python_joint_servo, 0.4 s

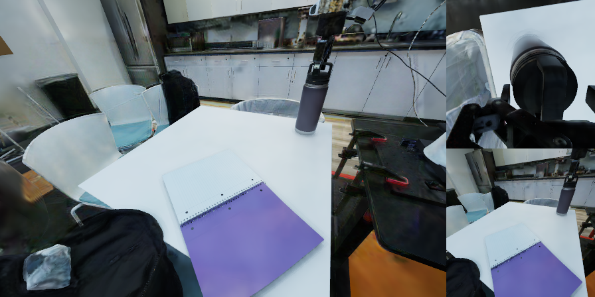R joints -16 -15 -10 -151 -3 137 -14, 369 -180 245, -1 1 -100, 19 98 1, 87. Camera 392 548 400, 39 -71 -59, -90 -43 -7
arm.servo_j([-0.285, -0.254, -0.177, -2.641, -0.048, 2.399, -0.249])
arm.gripper.move(0.087)

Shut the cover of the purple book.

arm.servo_j([-0.252, -0.429, -0.090, -2.612, -0.082, 2.231, -0.217])
arm.gripper.move(0.088)
